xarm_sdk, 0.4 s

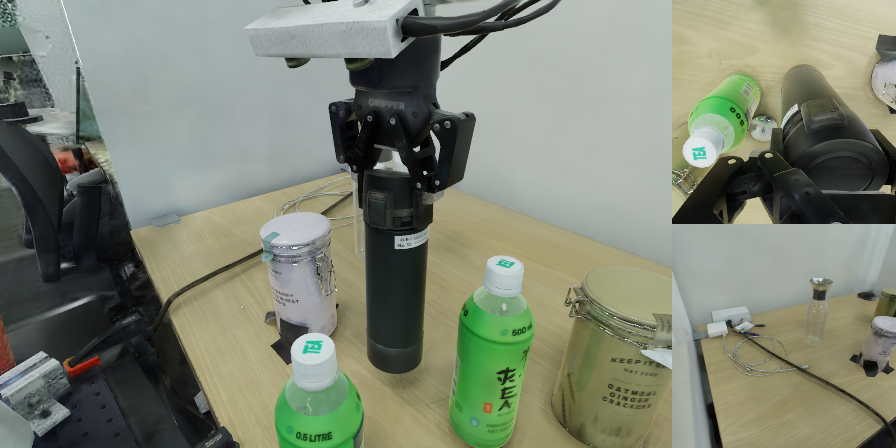R 398 -174 240, 0 -1 -100, -1 100 -1, 64. Camera 123 -399 404, 59 67 -45, 73 -68 -5
arm.set_servo_cartesian([397.6, -173.7, 240.2, -179.4, 0.3, -179.5])
arm.set_gripper_position(615)

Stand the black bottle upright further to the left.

arm.set_servo_cartesian([462.3, -127.6, 237.2, -180.1, -0.1, -180.1])
arm.set_gripper_position(232)
